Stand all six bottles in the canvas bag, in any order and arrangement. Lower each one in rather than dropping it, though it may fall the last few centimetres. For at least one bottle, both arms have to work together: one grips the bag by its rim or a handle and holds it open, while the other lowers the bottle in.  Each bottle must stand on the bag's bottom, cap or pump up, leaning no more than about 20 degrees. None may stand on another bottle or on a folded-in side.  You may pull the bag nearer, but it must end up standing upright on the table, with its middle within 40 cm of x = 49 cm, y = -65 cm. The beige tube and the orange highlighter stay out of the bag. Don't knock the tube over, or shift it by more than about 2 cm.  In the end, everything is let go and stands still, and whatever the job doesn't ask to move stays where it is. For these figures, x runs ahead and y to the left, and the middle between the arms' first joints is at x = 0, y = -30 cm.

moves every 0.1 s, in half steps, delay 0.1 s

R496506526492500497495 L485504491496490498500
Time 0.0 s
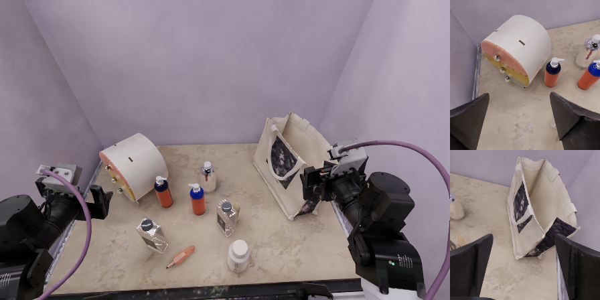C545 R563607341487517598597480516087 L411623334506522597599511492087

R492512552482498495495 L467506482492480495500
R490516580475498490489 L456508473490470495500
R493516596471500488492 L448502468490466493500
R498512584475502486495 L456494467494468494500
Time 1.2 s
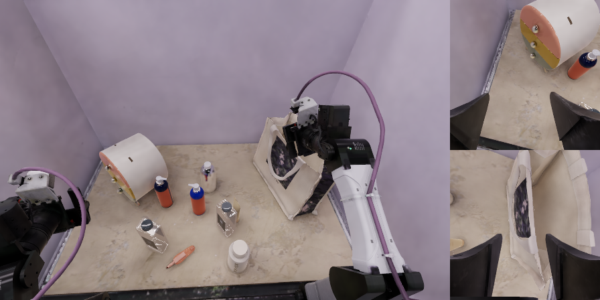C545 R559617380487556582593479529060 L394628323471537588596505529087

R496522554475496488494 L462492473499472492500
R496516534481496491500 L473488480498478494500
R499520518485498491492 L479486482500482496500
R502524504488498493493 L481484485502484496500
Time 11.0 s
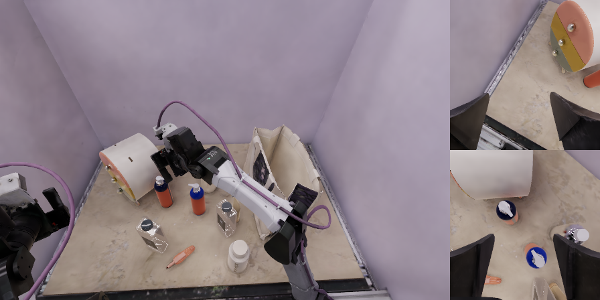C545 R454639370441554560570498571083 L384628317454542578586500551087

R434562501498476504500
R448562502498480502500
R460556505500484502500
R464550505502484502500
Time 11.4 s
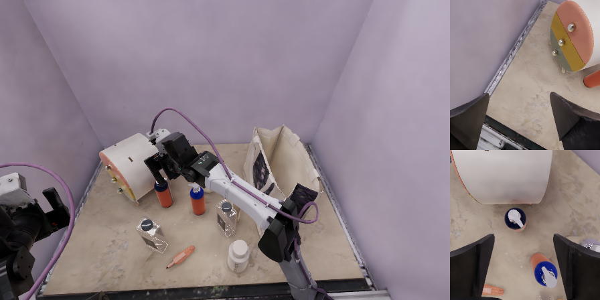C545 R448646370437554556566500575083 L384628317454542578586500551087

R466548504502486500500
R468544504500486500500
R470540502500486500500
R472542500500486498500
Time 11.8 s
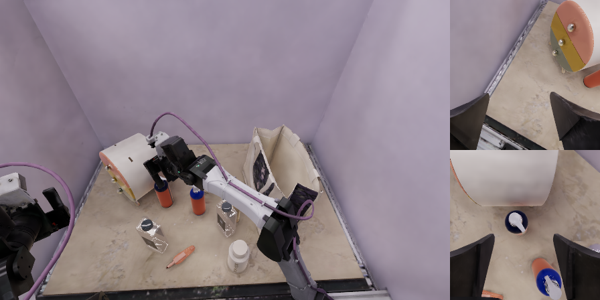C545 R445650371436552556566500575083 L384628317454542578586500551087

R474542500500486498500
R474542500500486498500
R476540498498488498500
R480536497498488498500
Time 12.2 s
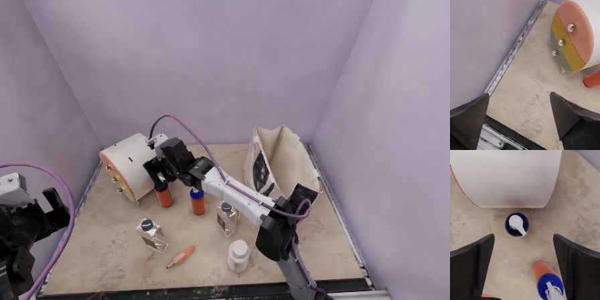C545 R444652372435552556565500576083 L384628317454542578586500551087

R482532495498488498500
R482528495498488498500
R482526495498488498500
R482522495500488498500
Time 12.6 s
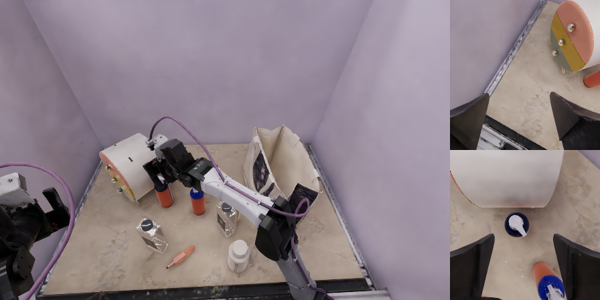C545 R444653372435552555565500576083 L384628317454542578586500551087

R486522495500490498500
R490514497500492498500
R494508498
hold
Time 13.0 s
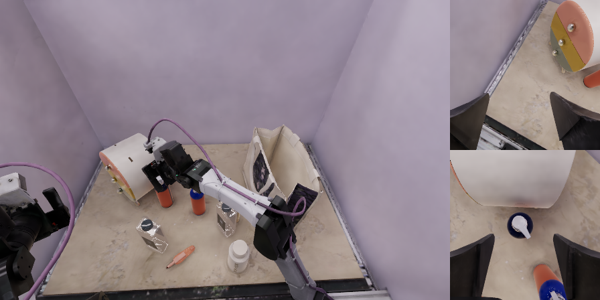C545 R442656371433553552561500579083 L384628317454542578586500551087

hold
R502494502
R502494502
R502494502
R502494502
R502494502
R502494500
R502494502
R502494502
R502494500
R502494500
R500494500
R502496500
R500496500
R500496500
R500496500
R494518502
R486542505
R477570506
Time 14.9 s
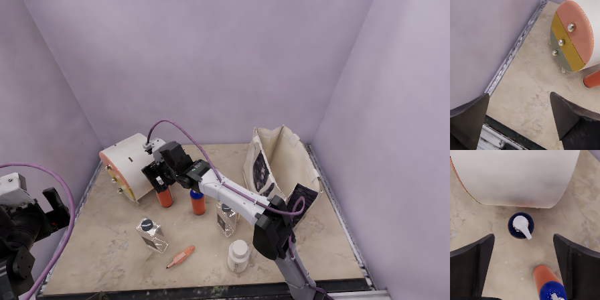C545 R441656372432552552561499580083 L384628317454542578586500551087

R471602506
R476594504
R477598506
R479594511
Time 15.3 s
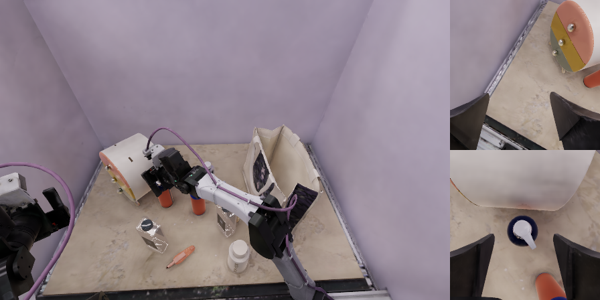C545 R438667372432553551560499580083 L384628317454542578586500551087

R481582511
R483580511
R492564505498502498493
R496546502498502498493
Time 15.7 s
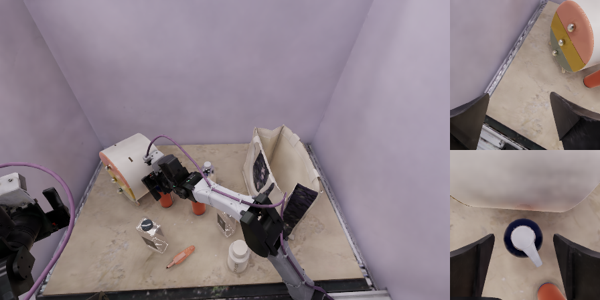C545 R436675374432552551560499580082 L384628317454542578586500551087

R500532500498502498495
R500528498
R502532498
R502532496
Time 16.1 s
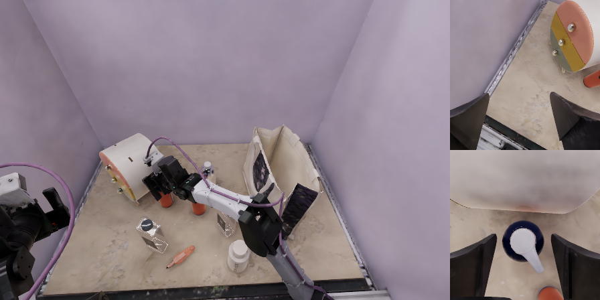C545 R435675375431551552560499580077 L384628317454542578586500551087

R502532496496502496493
R502528498496502496493
R502516498498502498494
R502506500
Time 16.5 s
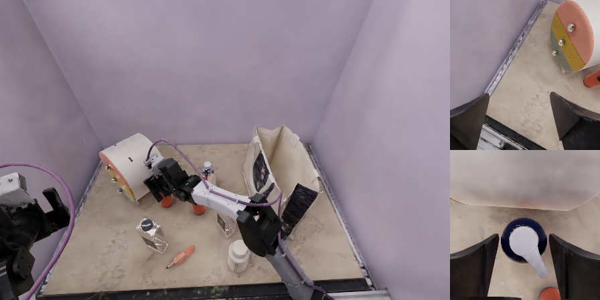C545 R435679374433553551560500580070 L384628317454542578586500551087

hold
R500492502
R500490502502500502493
R498492500502500500493
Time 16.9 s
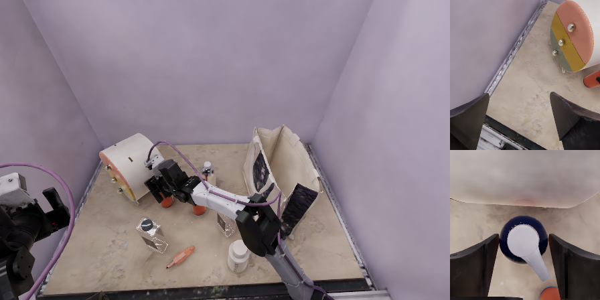C545 R436680374433553552561500579068 L384628317454542578586500551087

R500492500500500500495
R500494500
R500494500
R500494500
R500494500500498500460
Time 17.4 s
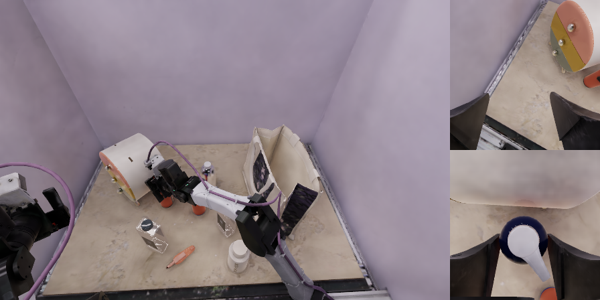C545 R436680374433553552561499579064 L384628317454542578586500551087

R500494500500498500460
R500494500500498500460
R500494500500498500460
R500494500500498500460
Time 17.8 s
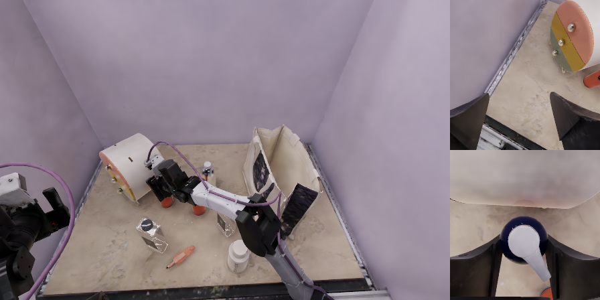C545 R436680374433553552561500579055 L384628317454542578586500551087

R498478502502498502490
R494460506
R498436502504500504490
R500412500506500506490
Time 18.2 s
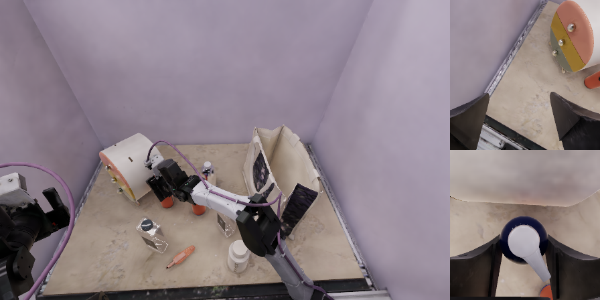C545 R436679373435557550561499579055 L384628317454542578586500551087

R512384497507504511490
R523352494509504513490
R518356497513504517490
R510358503517504521490
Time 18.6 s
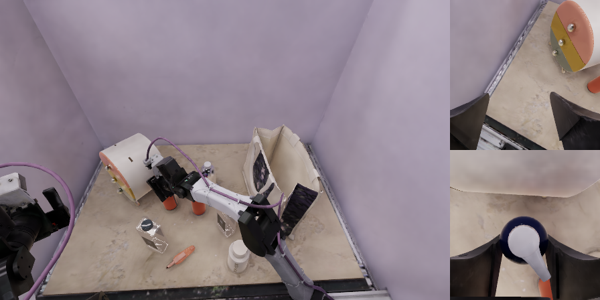C545 R440677371439563547561499579055 L384628317454542578586500551087

R521328518520510526490
R517350521518510523490
R538330529518514523490
R530346526518512523490
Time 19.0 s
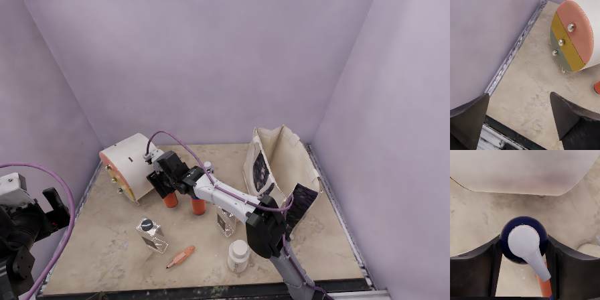C545 R442668370438561549561499579055 L384628317454542578586500551087

R551328540520518526490
R541346539522516526490
R530364534520514524490
R543350539522516524490
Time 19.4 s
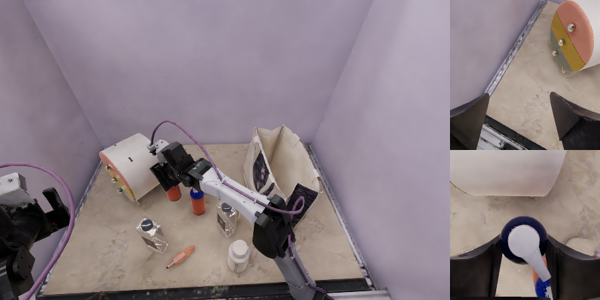C545 R448659373439559553565499576055 L384628317454542578586500551087

R563334545522520526490
R555344540522518526490
R546358535522516526490
R555344538526518526490
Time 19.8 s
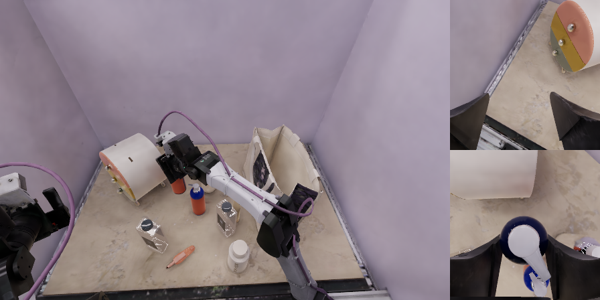C545 R454651377442557558570498572055 L384628317454542578586500551087

R540364529522514524490
R564348531524518524490
R554358526522516524490
R580340532526520526490
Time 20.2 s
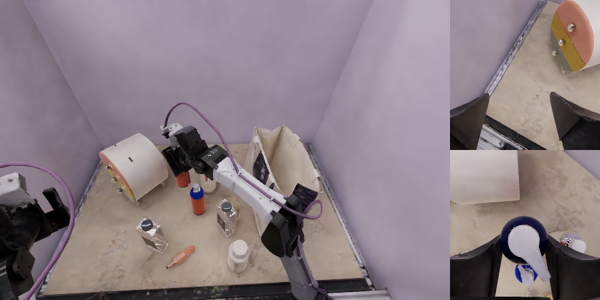C545 R460645380443556561572498569055 L384628317454542578586500551087

R562352527526518526490
R578342524526520526490
R559364518524516524490
R579356518524520522490
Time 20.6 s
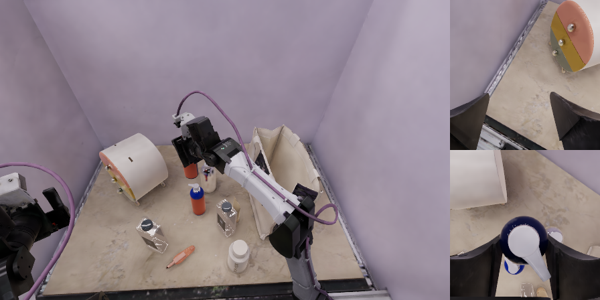C545 R469635382446552566577498564055 L384628317454542578586500551087

R561372516524516522490
R585358516524520522490
R567370513524516522490
R587356512526520522490
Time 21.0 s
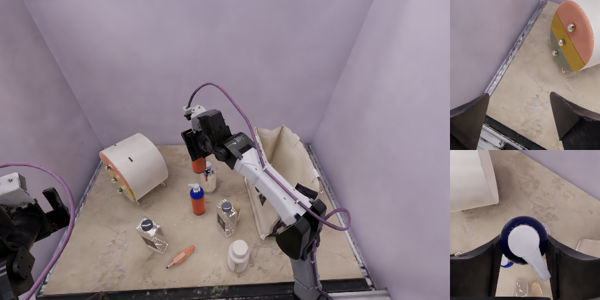C545 R478629384450550570581498559055 L384628317454542578586500551087

R565370511527516520490
R585360510527520520490
R605350512529524520490
R590366508527520520490
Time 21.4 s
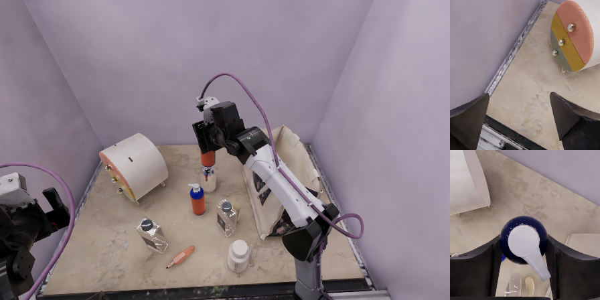C545 R487621386453548575584498554055 L384628317454542578586500551087

R592368505527520520490
R586374500527518518490
R588376500527518518490
R566390501525514516490
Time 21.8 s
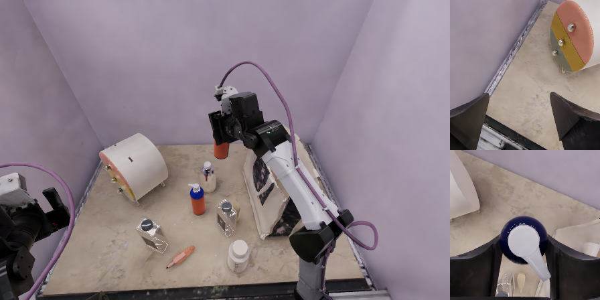C545 R500613387459545580589498546055 L384628317454542578586500551087

R576390501525516516490
R580390500527514516490
R592390501525516514490
R574396497525512514490
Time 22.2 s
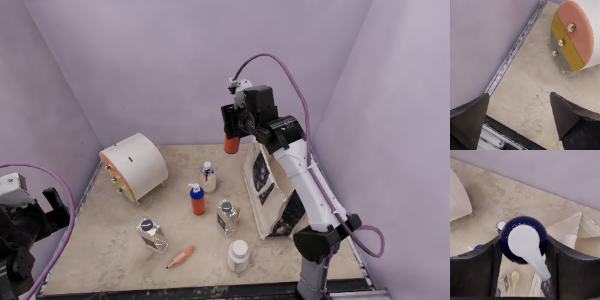C545 R511608388465543583592499540055 L384628317454542578586500551087

R574396497527512514490
R574406497525512512490
R586412498523512510490
R570416497523510510490
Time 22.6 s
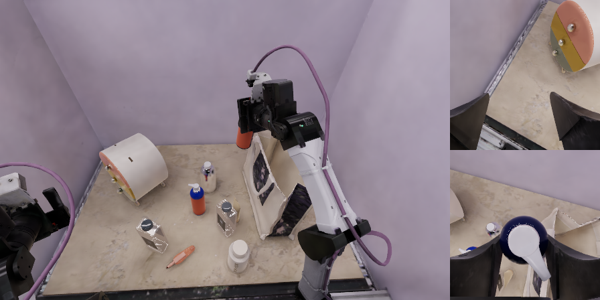C545 R522603389470542586594500533055 L384628317454542578586500551087

R576418499526510508490
R574424499524510508490
R580426500524510506490
R570428499524508506490
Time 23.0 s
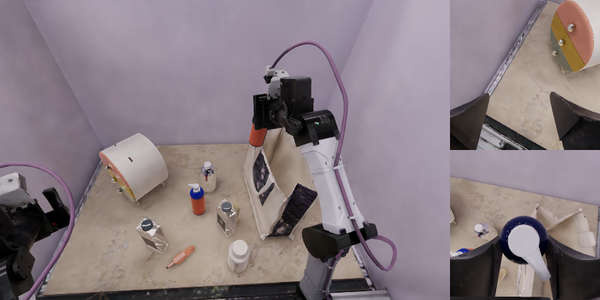C545 R534602390477542588597501525055 L384628317454542578586500551087

R562430498524506504490
R546430497526504504490
R540430495526502504490
R538432497526502502490
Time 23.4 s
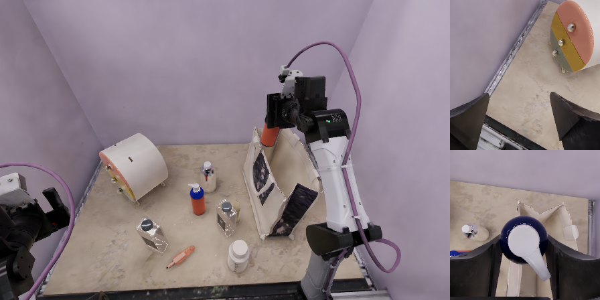C545 R543602392482543588598501520055 L384628317454542578586500551087

R536436497526502502490
R528442500524500502490
R524446502522500502490
R520446503524500502490
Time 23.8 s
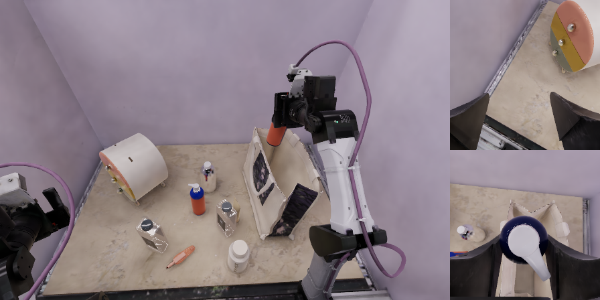C545 R547601391484543589598501517055 L384628317454542578586500551087

R522446506524500500490
R522448506524500500490
R518442505524498500490
R512442505524498502490
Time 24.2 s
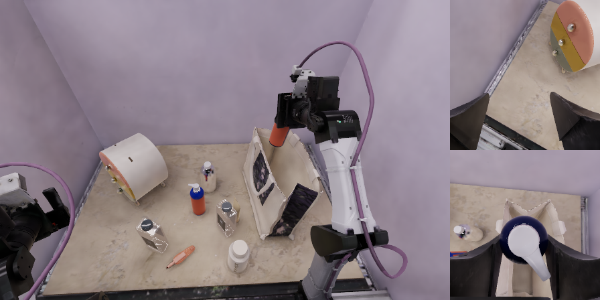C545 R550602391485544589599501516055 L384628317454542578586500551087

R506440504526498502490
R504440504526498502490
R504440504526498502490
R504440504526498502490
R504440504526498500490
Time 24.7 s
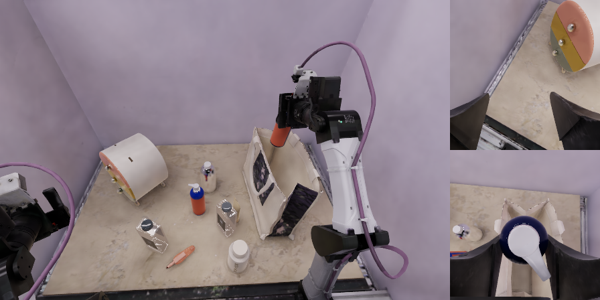C545 R550602391484543589599501517055 L384628317454542578586500551087

R501446508524498500490
R501458512518500501490
R499476516512500501490
R499490516506500500490
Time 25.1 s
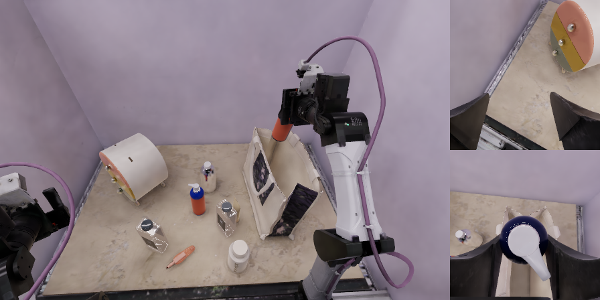C545 R551595390484535592598500517055 L384628317454542578586500551087

R499496512
R499500510
R499504508
R499504508
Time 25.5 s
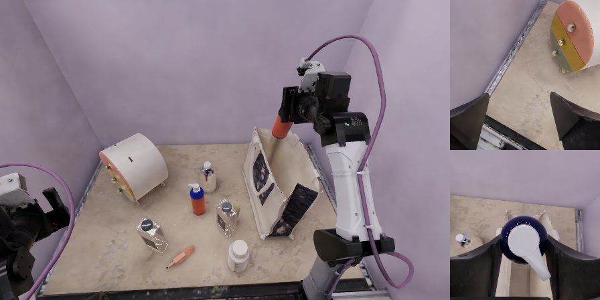C545 R551594391484533593598500517055 L384628317454542578586500551087

R500506506
R500504504
hold
R500500496
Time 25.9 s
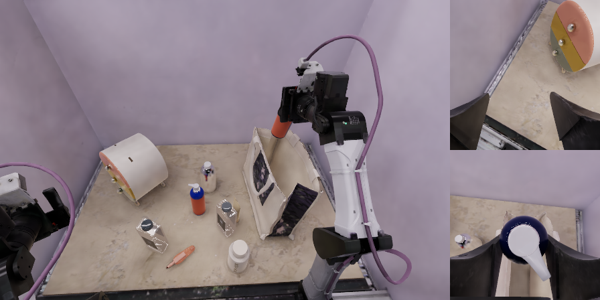C545 R551595392484533593598500517055 L384628317454542578586500551087

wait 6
R500530498490500499490
R500560502482500497490
R500562502480500497490
R499578510480500497490
R499578514482500497490
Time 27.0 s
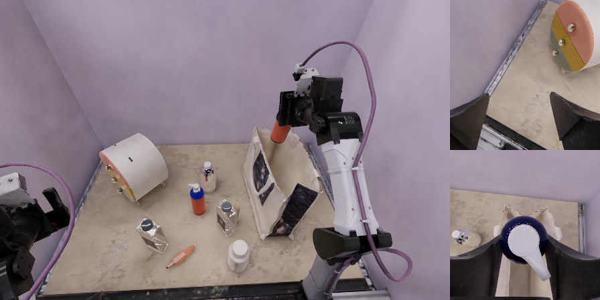C545 R551601393484540590598500517055 L384628317454542578586500551087

R497584520482500497490
R496586522486500497490
R496580524492500497490
R496572522494500498490
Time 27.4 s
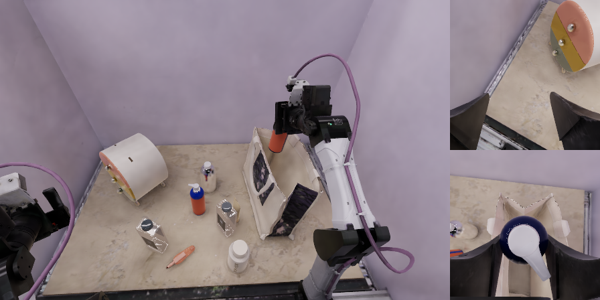C545 R550617396484550585598501518055 L384628317454542578586500551087

R497570516
R497560514502500498490
R497546510506500498490
R497546508506500498490
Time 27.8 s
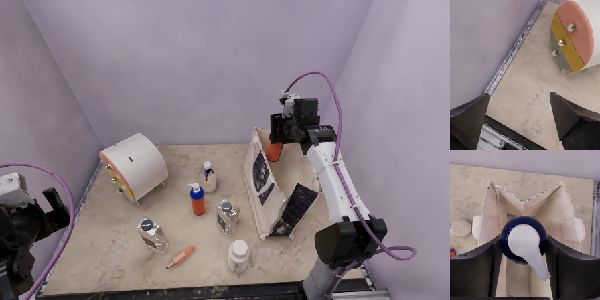C545 R550631399485555582598501518055 L384628317454542578586500551087

R497548510508500499490
R498554506508500499490
R496558506508500499490
R495558508510500499490
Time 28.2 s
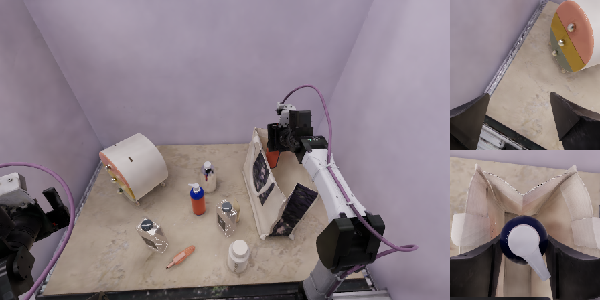C545 R550643400485556582598501518055 L384628317454542578586500551087

R497554510510500499490
R497550512512500499490
R495548514512500499490
R495548516512500499490
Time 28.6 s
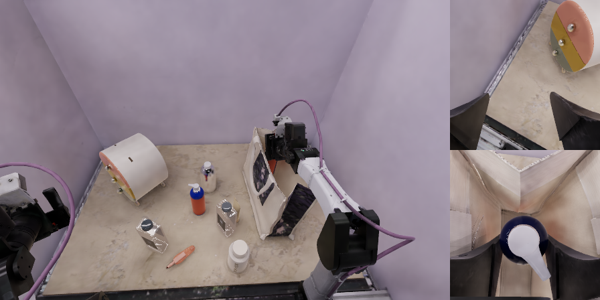C545 R550655401485555582598500518055 L384628317454542578586500551087

R495554518510500499490
R492556524508500499490
R492564529
R489570535
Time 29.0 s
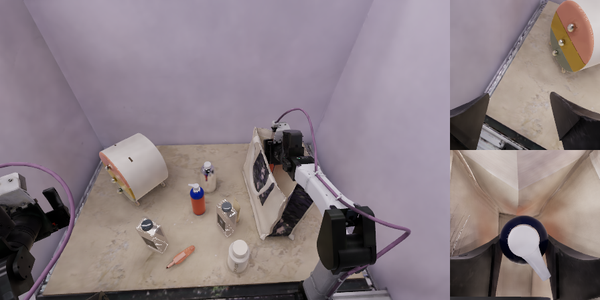C545 R549661404485551585598500518055 L384628317454542578586500551087

R489574535496502498490
R489570535494502498490
R490558531494502500490
R490536525
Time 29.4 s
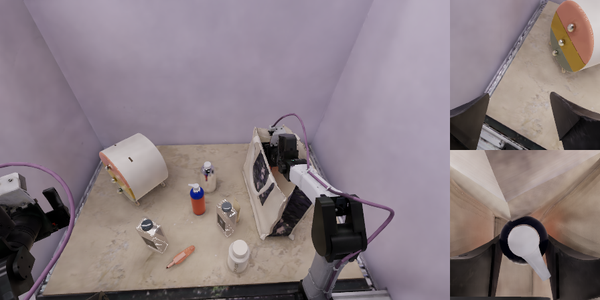C545 R549672409485554583598500518055 L384628317454542578586500551087

R490516523
R492502526
R492502526506500502490
R492506522
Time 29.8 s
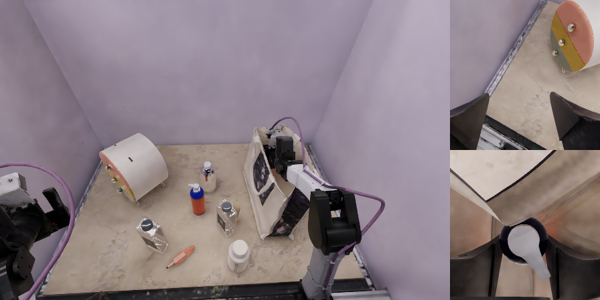C545 R549675411485554583598500518055 L384628317454542578586500551087

R493512516
R495516510
R495516508
R498518506
